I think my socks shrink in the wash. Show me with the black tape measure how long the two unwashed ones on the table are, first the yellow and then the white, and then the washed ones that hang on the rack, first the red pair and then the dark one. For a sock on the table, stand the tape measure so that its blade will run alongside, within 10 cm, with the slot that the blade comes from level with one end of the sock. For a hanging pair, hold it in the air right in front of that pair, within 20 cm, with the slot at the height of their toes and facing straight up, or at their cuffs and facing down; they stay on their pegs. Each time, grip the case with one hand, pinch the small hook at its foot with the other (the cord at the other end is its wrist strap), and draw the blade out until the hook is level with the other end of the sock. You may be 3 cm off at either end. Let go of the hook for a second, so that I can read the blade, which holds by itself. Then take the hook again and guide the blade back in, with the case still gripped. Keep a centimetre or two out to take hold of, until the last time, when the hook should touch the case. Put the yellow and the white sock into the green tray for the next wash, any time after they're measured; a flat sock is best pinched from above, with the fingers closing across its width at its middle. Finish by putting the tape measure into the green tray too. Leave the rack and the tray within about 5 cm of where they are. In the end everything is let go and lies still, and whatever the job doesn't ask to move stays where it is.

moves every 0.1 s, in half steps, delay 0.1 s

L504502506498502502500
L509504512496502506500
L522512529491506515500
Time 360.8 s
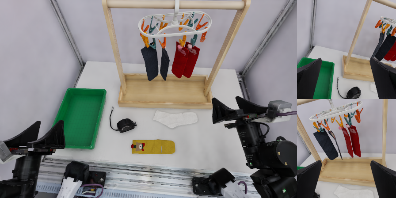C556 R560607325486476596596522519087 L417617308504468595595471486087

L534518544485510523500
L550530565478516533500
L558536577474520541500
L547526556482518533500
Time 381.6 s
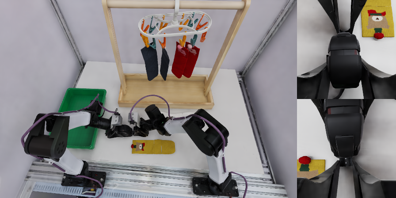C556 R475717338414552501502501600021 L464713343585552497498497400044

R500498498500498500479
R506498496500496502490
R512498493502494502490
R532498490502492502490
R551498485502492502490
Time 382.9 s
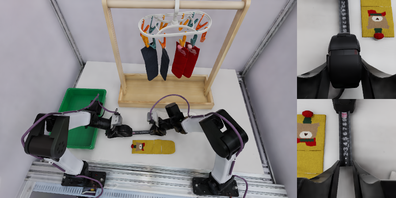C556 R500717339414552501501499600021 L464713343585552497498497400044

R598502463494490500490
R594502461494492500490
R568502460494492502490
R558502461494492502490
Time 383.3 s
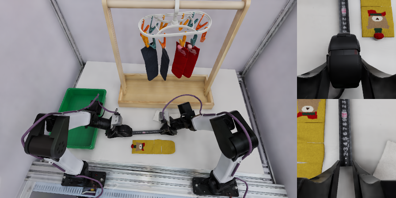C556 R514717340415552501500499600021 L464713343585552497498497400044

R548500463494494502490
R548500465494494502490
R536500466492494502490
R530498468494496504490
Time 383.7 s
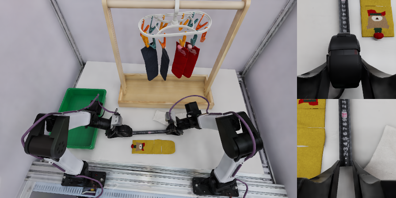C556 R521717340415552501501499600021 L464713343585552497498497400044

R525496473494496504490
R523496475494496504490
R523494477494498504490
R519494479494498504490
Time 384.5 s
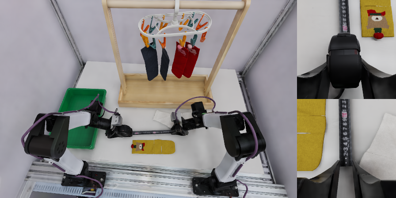C556 R528717340414552502501499600021 L465713342585552497498497400044

R503492486494500504490
R503492486494500504490
R503492486494500504490
R503492486494500504490
R503492486494500504490
R501494486494500504490
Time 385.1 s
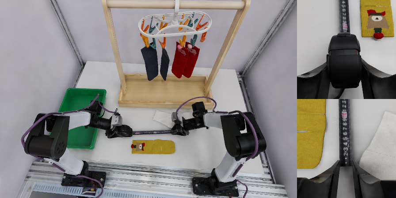C556 R528717339414552502501499600021 L465713342585552497498497400044

R497494486
R495494488
R495494488
R495494488
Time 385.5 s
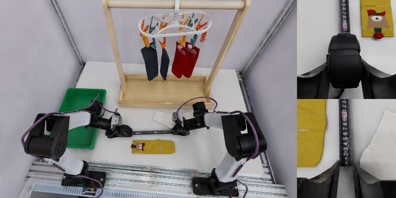C556 R529716339415552502502499600021 L465713342585552497498497400044

R495496488
R495498490
R495498490
R495500490
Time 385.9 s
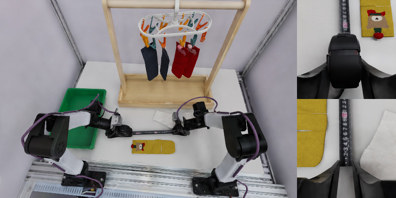C556 R529716339415552502502499600021 L464713342586552497498497400044

R495500490496498502531
R495500490496498502531
R496500492498498502529
R503508510506502494500
R505510518508502492500
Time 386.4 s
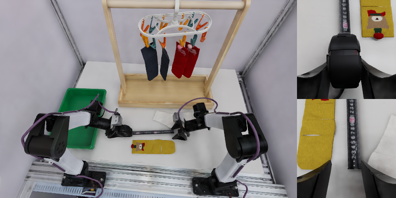C556 R528714336412547498500504600051 L464713343586552497498497400044

R507512518508502492500
R507510516508502492500
R507510516508502492500
R507510514506502492500
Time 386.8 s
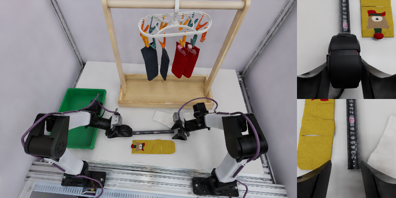C556 R528714336412547499501503600051 L464713343586552497498497400044

R507510512504502494500
R504508508
R502504506
R502504502
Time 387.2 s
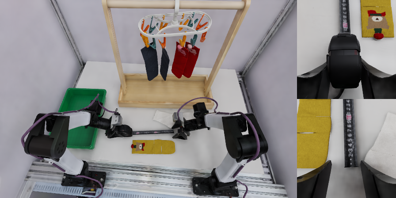C556 R529715337413550501502501600051 L464713343586552497498497400044

hold
hold
hold
hold
hold
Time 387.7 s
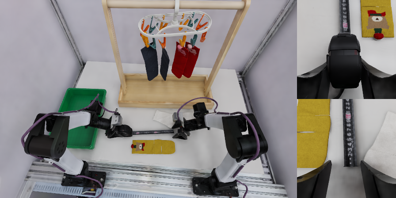C556 R529716338414550501502501600051 L464713343586552497498497400044

hold
hold
hold
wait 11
R498498500500500500460
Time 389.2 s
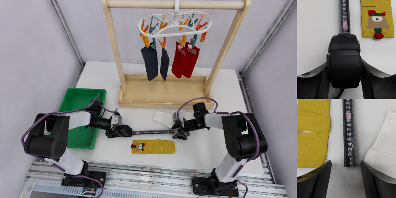C556 R529716338414550501502501600051 L464713343586552497498497400044

R498498500500500500460
R498498500500500500460
R500500496498500500479
R500500496498500500479
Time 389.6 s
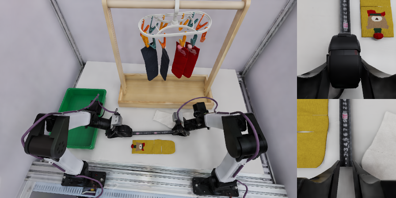C556 R529716338414551502502500600021 L464713342585552497498497400044

R500500496498500500479
R494498504500502500490
R489496513500506500490
R473496515500506500490
R461496516500508500490
R445496515500510500490
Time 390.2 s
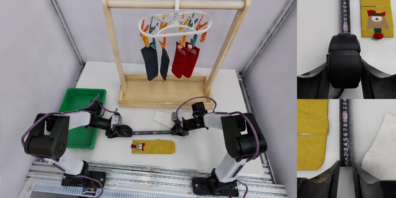C556 R527716339414551501501500600021 L464713342586552497498496400044

R435498513500510502490
R427498512500510502490
R423500512500510502490
R416500510500510500490
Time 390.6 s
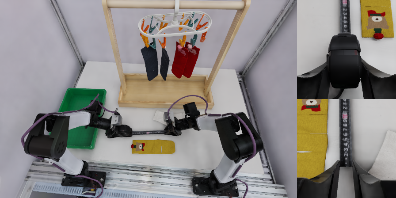C556 R517716339414551501501500600021 L464713343586552497499496400044

R414502509498510500490
R412502509498510500490
R412502509498508500490
R412502509498508500490
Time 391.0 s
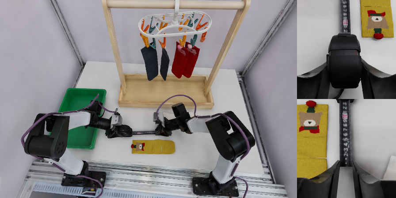C556 R504716338414551501501500600021 L464713343586552497498496400044

R412504507498508500490
R414504507498508500490
R420504506498508500490
R440504507498506498490
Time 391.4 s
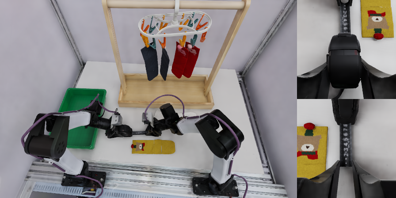C556 R490716338414551500501501600021 L464713343586552497499496400044

R450502507498506500490
R458502506
R462502506
R466502506500506500490
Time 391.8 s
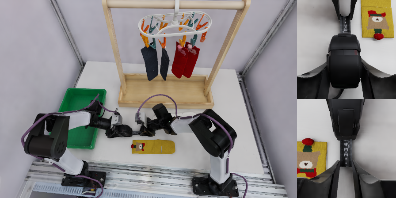C556 R483716338414551499500501600021 L464713343586552497499496400044

R476502505
R478502505
R476502505
R472502505
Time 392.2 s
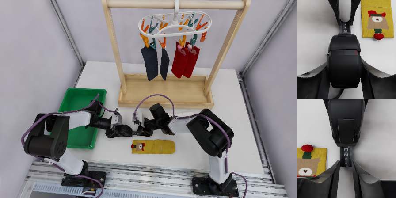C556 R480716338414552499500501600021 L464713343586552497499496400044

R474502505500504500490
R478502505
R480502505
R486502505
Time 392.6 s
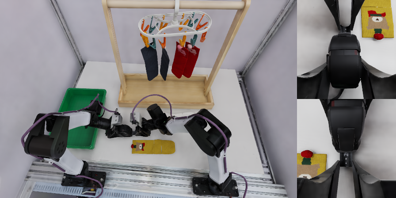C556 R477716338414552499500501600021 L464713343586552497499496400044

R488502505
R492502504
R492502504
R492502504
R492502504
R492502504
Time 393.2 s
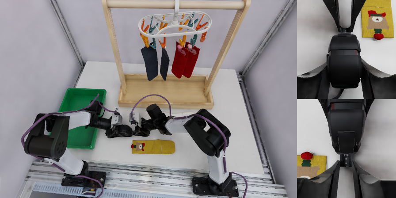C556 R477717338414552499500501600021 L464713343586552497499496400044

R494502504
R498500506
R500500506
R502500506
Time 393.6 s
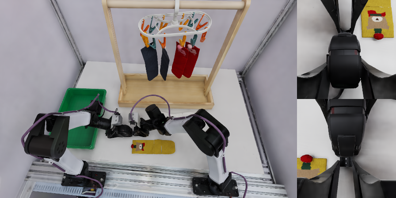C556 R475717338414551499500501600021 L465713343585552497499496400044

R502500506
R502500506
R502500506
R502500506
R502500504
hold
R500500502500502500523
R500500502500502500523
R500500502502500500522
R500498502506496502500
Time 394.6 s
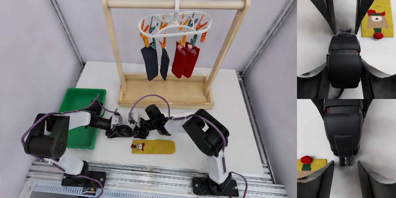C556 R475717338415552501503504600042 L465713342585552496498497400044

R500498502508494502500
R500498500508494502500
R500498500508494502500
R510496493504492500500
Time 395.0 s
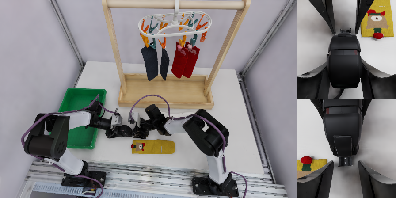C556 R475717338415552501503504600043 L465713342585552496498497400044

R519494487500492498500
R537478484498492498500 L500498494496500500490
R555458481496492498500 L497494486490500503490
R577444484496494500500 L497482484490500503490
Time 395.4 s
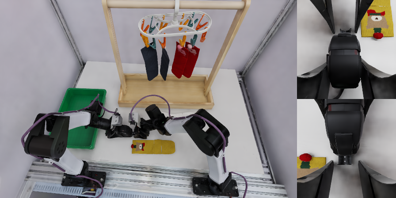C556 R477717338415553500501501600043 L465713342585552496498497400044

R585432487500494504500 L497468484488498503490
R569442486500492506500 L497462484488498503490
R575462482498492504500 L504444496490496501490
R581480478496492502500 L513422511496496494490
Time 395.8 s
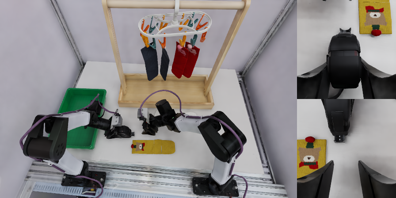C556 R488708340415552502502499600043 L463713341583556496498495400044

R581490474494494500500 L521414521501496490490
R585488481494496502500 L542404536509498483490
R583484486496498504500 L561400551517500479490
R577488486496498504500 L571400558521502475490
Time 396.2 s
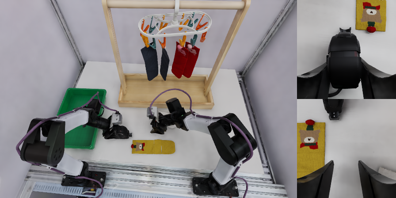C556 R500708342415553504504499600043 L461711340578562495503488401044

R572490490496502504500 L591406559523508473490
R560490493496502506500 L607412560525510473490
R546492490496500506500 L607418558525512473490
R529494486496500506500 L609426556522514471490
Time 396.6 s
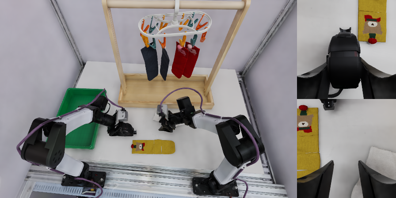C556 R511707345416553509509498600043 L469707342578563494501489401044

R511494481496498506500 L601436555518512471490
R503494480494496506500 L595438553516512471490
R499490484496498506500 L591436551518512471490
R499490484496498508500 L581430546520512471490
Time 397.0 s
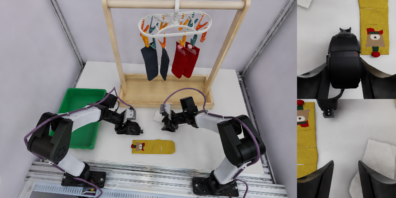C556 R514708346416553510511499599043 L477708344577563491498488401044

R495492484496496506500 L574430544520512469490
R491494482496496506500 L572432542520512469490
R489496481494496506500 L572434540520512469490
R487498481494496506500 L572432540520512469490
